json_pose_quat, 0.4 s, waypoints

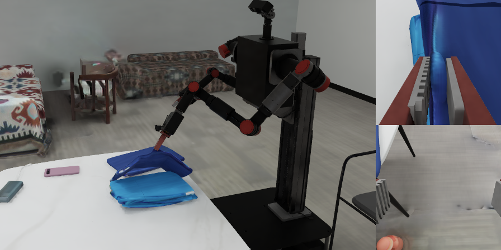R 318 -411 172, 80 -2 -61, -2 -100 1, 70. L 607 210 214, 62 19 -76, -14 -93 -34, 10. Camera 1029 1741 888, -32 -88 -34, -94 34 0
{"right": {"position": [0.318, -0.411, 0.172], "rotation": [0.007, 0.896, -0.007, 0.444], "gripper": 0.070}, "left": {"position": [0.607, 0.210, 0.214], "rotation": [0.142, -0.930, 0.126, -0.315], "gripper": 0.010}}

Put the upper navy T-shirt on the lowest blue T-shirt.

{"right": {"rotation": [0.007, 0.896, -0.008, 0.445]}, "left": {"position": [0.623, 0.287, 0.149], "rotation": [0.057, -0.941, 0.094, -0.320], "gripper": 0.000}}
